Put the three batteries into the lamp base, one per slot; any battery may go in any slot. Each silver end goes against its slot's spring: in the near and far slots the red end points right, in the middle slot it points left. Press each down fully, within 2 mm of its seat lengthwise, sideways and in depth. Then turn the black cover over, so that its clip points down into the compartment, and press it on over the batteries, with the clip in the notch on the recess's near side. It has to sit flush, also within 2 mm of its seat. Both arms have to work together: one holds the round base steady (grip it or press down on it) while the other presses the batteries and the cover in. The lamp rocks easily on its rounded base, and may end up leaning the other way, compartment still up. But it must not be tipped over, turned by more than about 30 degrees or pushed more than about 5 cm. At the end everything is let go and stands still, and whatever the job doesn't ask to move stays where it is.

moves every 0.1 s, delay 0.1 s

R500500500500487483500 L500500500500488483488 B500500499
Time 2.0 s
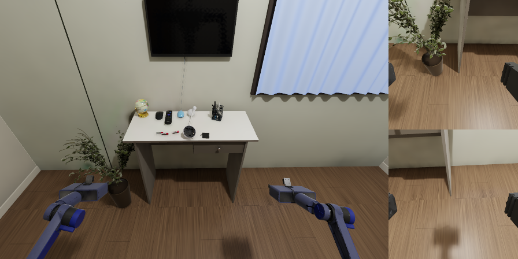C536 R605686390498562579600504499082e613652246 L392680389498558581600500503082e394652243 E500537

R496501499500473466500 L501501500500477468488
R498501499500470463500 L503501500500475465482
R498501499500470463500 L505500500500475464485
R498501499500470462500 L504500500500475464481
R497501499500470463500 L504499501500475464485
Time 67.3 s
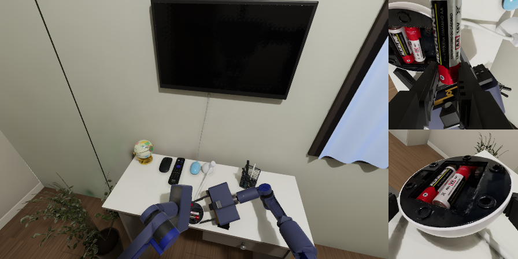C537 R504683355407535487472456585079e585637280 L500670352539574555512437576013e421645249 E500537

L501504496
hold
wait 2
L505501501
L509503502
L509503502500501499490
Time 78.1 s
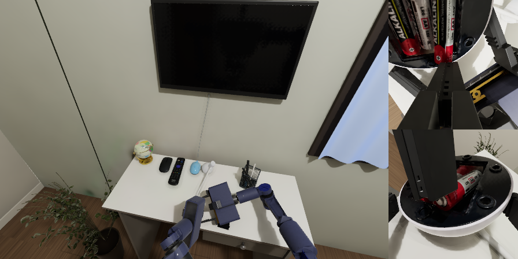C537 R504683355407535487472456585079e585637281 L508678352533568565520427566000e422646245 E500537

L497502502
L496500502
L496499502
L496500502
L497500502
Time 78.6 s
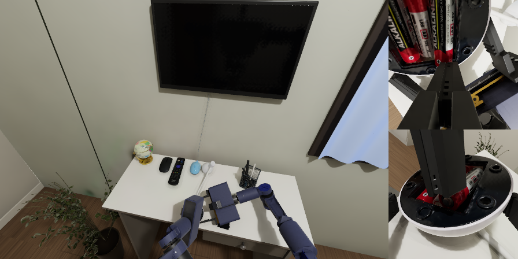C537 R504683355407535487472456585079e585637281 L507678353533568565520428566000e422646245 E500537

L497499502
L496499502
L496500502
L498501501
hold
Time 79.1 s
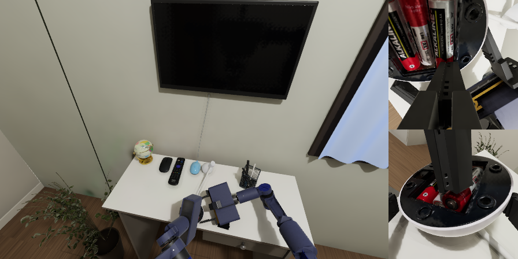C537 R504683355407535487472456585079e585637281 L506678354533569565520428566000e421646246 E500537

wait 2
L498502502
L496504503
L497504503
L498504502
L498503502
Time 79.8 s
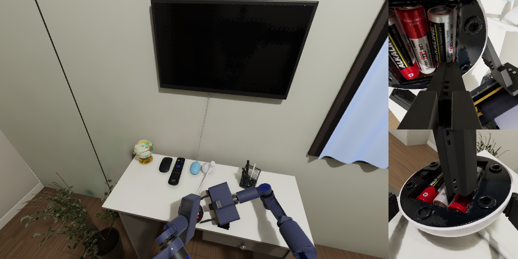C537 R504683355407535487472456585079e585637281 L504679355533568565520427566000e420646246 E500537

L497504503
L498503502
L499502500
L498497496500500500514
L497492492500500500510
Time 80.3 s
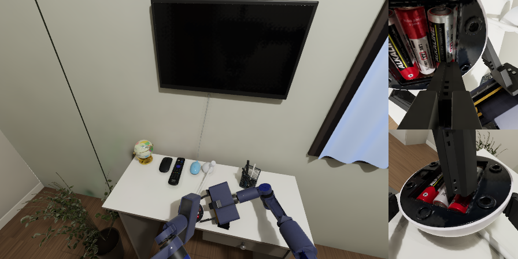C537 R504683356407535488472456585079e585637281 L504679356534568565520427565003e420646246 E500537

L497491492
L498493493
L498492493500500500521
L498490493500500500521
L498490493499500500510
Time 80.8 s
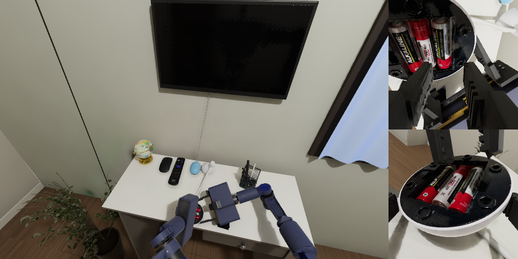C537 R504683355407535487471456585079e585637280 L502675352533568565520427566027e419647244 E500537

L499494495
L500498498
hold
hold
hold
R500500500500500500514 L497497503498502496505
